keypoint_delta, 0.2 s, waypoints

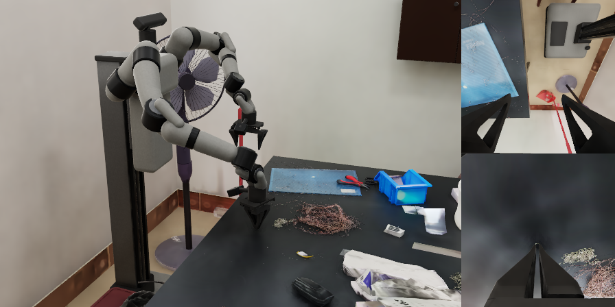R 82 799 1534, 0 100 0, 67 0 74, 5. L 66 692 1988, -2 100 0, -94 -2 35, 89. Camera 815, 0 34 94, 100 0 0

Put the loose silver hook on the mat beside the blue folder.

R499499501504500501497500495 L500500500504500498496500502
